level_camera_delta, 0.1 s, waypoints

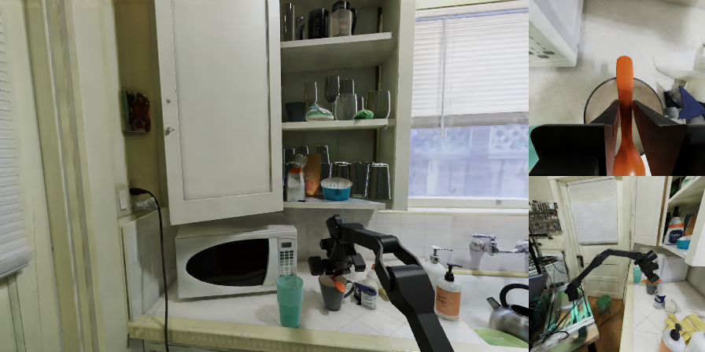R 233 452 868, -6 83 56, 99 -1 12, 13. Camera 569, 0 11 99, 100 2 0

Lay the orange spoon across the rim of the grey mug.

R500504500501500499487
